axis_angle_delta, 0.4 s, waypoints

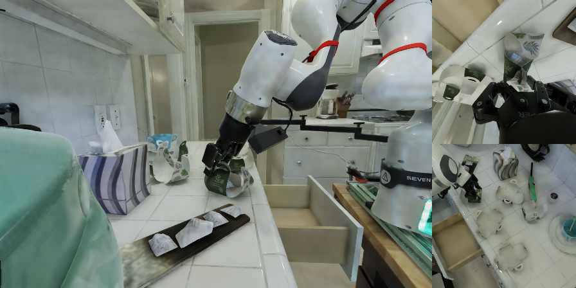R 492 15 263, 42 -28 -87, 53 85 -1, 60. Camera 428 550 450, 11 -97 -21, -99 -11 -2

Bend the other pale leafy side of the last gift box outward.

position: 1.3 -0.4 -0.6; rotation: 0.55 0.84 0.04 24.0; gripper: 4.7
